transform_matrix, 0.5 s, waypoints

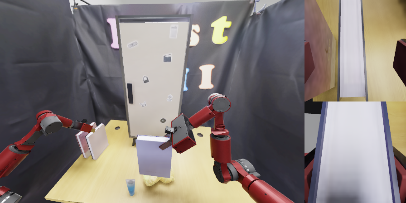R 438 -50 385, 9 66 -74, 99 -13 0, 34. L 662 442 275, 62 -17 -77, -26 -96 0, 64. Base. Camera 82 2 755, 91 0 -41, 0 -100 1
right matrix: 0.099 0.991 0.089 0.438 0.736 -0.133 0.663 -0.050 0.669 0.000 -0.743 0.385; gripper: 0.034
left matrix: 0.741 -0.265 0.617 0.662 -0.204 -0.964 -0.169 0.442 0.640 0.000 -0.769 0.275; gripper: 0.064
base: 0.000 0.000 0.000

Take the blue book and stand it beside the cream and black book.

right matrix: 0.065 0.996 0.059 0.429 0.740 -0.088 0.666 -0.043 0.669 0.000 -0.743 0.387; gripper: 0.000
left matrix: 0.739 -0.276 0.614 0.662 -0.209 -0.961 -0.181 0.438 0.640 0.006 -0.768 0.277
